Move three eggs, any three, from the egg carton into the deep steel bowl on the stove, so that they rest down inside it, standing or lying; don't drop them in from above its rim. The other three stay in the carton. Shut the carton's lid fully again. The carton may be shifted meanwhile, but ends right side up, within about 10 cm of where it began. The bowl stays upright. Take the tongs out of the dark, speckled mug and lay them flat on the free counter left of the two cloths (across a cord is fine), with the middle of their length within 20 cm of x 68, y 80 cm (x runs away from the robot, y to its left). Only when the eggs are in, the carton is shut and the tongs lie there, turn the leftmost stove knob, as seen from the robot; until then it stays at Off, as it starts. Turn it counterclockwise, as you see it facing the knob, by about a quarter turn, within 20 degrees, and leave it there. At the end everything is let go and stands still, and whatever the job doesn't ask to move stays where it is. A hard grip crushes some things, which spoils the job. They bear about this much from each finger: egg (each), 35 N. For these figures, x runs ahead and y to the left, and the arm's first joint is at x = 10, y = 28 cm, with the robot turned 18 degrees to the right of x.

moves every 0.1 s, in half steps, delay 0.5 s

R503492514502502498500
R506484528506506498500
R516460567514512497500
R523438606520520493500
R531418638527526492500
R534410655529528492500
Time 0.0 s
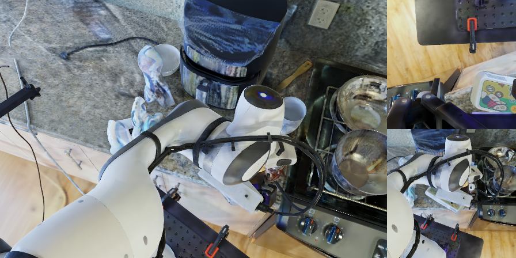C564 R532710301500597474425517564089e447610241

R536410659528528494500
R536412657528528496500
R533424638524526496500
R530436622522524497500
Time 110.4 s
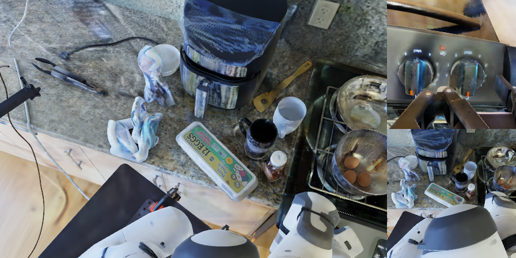C564 R586761293513589544405499531054e510617241

R512498499
R512498499
R512498499
R510498501
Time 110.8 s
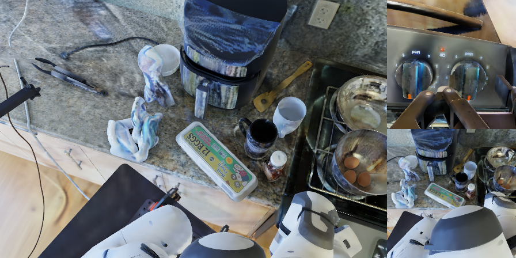C564 R586763294513589544405499531054e512618240

R506498500
hold
hold
hold
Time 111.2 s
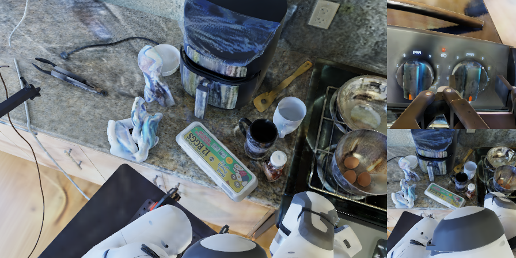C564 R587763294514589544405500531054e512618240

hold
R500500500502500500460
R500498500502500500460
R500498500502500500460
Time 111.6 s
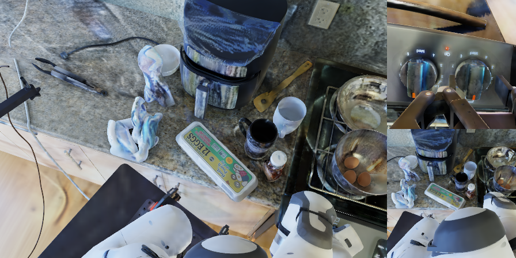C564 R588763294514589543405500531054e512618239

R500498500502500500460
R500498500502500500468
R500498500502500500478
R500498500502500500480
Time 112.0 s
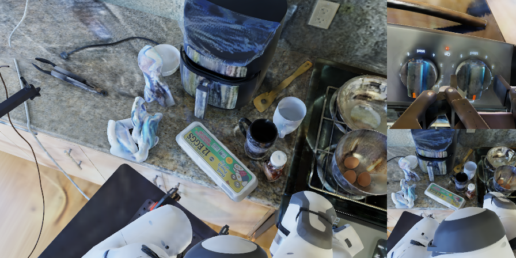C564 R588763294514589543405500531041e512618239

R500498500502500500480
R500498500500500500480
hold
hold
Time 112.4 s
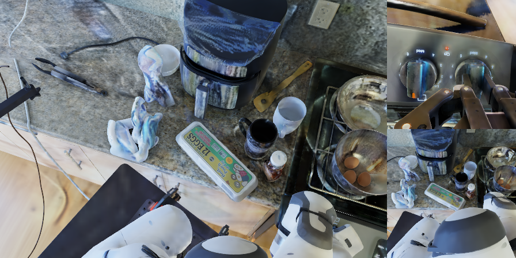C564 R588763294514589543405500531021e512619239

hold
R500498500498492496490
R500498500499484492490
R500498500495464482490
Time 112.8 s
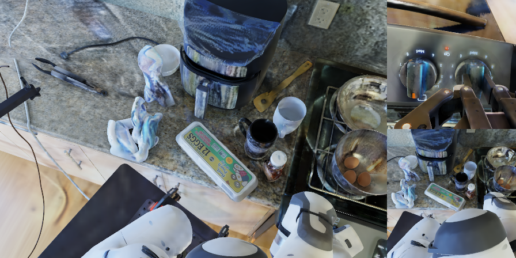C564 R588763294514589544405500532021e512619238

R500498500492446473490
R500498500488432465490
R500498500489426461490
R500498500487422459490
R498498500487420459490
R498498500487420457490
R498500500487420457490
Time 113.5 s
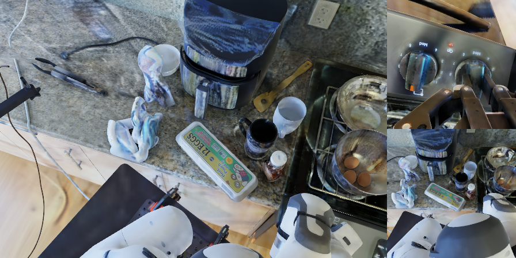C564 R588763294514589544401510511021e512620236

R498500500487420457490
R496500500487420457490
R496500500489422457490e492520463
R496500498489422459490e491522459
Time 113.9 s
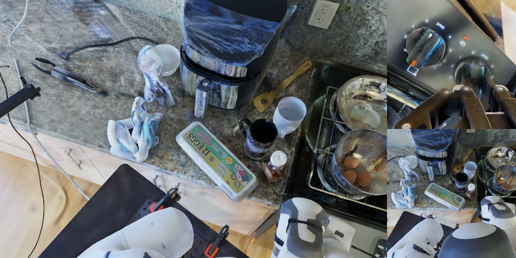C564 R588763294514589544408528472021e512622233

R496500498490432463490
R496500498492442469490
R496500498493456478490
R494502498495468484490e492516473
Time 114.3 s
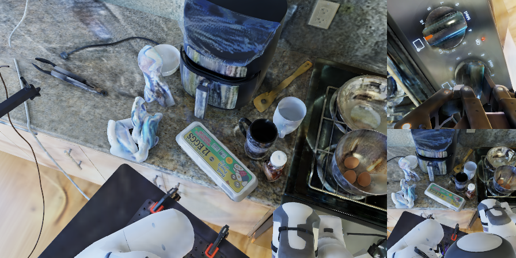C564 R588763294514589544434541437021e511624229

R494502498497480490490e493514478
R494502498498488494490
R494502498
R494502498
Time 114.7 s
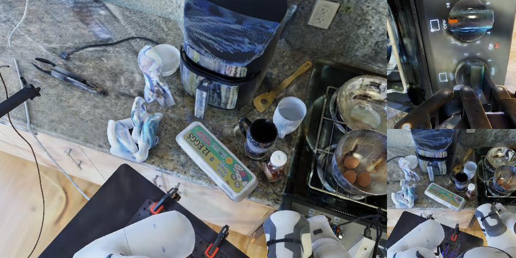C564 R589762294515588545463547420021e510626224

R494502498
R494502498
R494502498
R494502498
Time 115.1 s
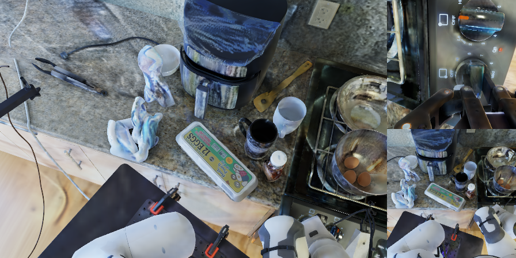C564 R589762294516588545472548417021e510628221

R494502498498500502529
R494502498498500502529
R494502498498500502529
R494502500498500502520
R492496497498498502512
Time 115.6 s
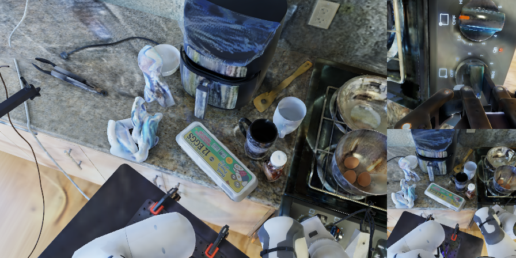C564 R589762294516588545473548417020e510629221

R492488495
R491468485e459494477
R488452475e438490470
R486440467
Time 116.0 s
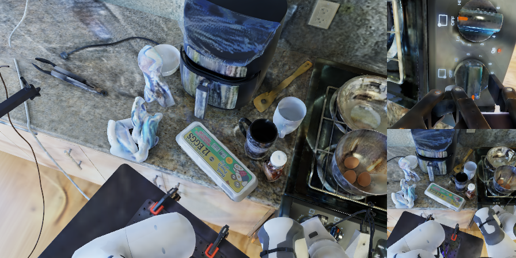C564 R589762293516588545472548417046e509628220

R484436467
R484444475
R483452483
R484466495e454510471
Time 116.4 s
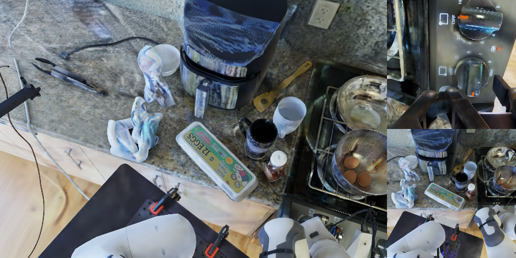C564 R588759292515588544473547416049e505627219

R486476501e468516470
R489486509
R493492514506500502500
R495496518506500502500
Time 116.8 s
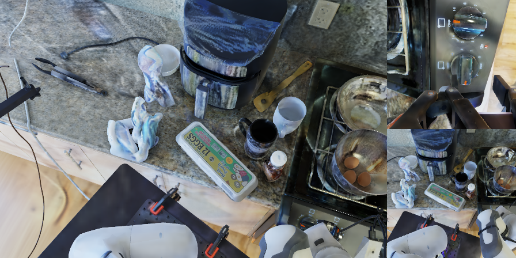C564 R587750286516589543472546416049e495626215

R495498518
R495498516
R495498514
R497498512
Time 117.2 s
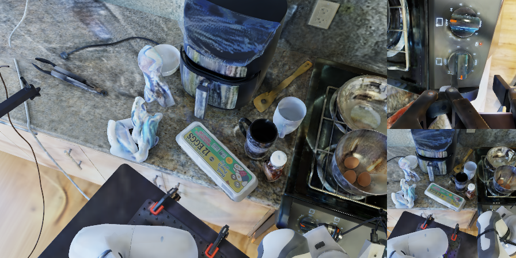C564 R586747284516589542472545415049e491625213

R497498510
R500500506
hold
hold
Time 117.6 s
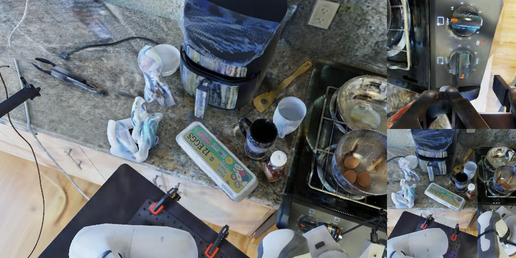C564 R586747285515589543472546416049e490626213

hold
hold
hold
hold
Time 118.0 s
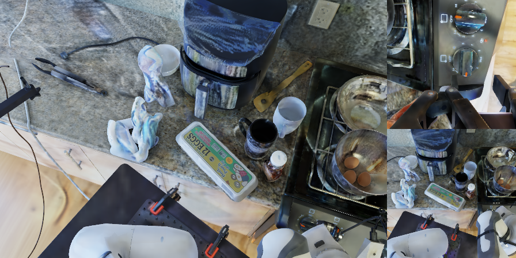C564 R585747286515588544472547416049e490627212

hold
hold
hold
hold
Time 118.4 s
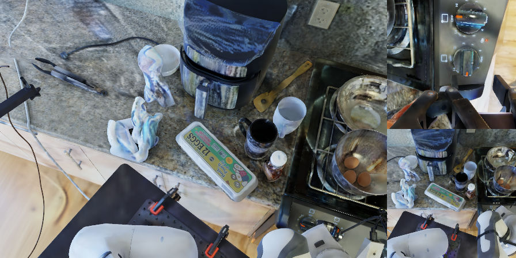C564 R585747286515588545472547416049e490627212

hold
hold
hold
hold
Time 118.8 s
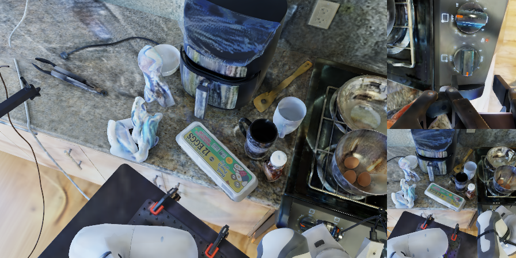C564 R585747286515588545472547416049e490627212

done
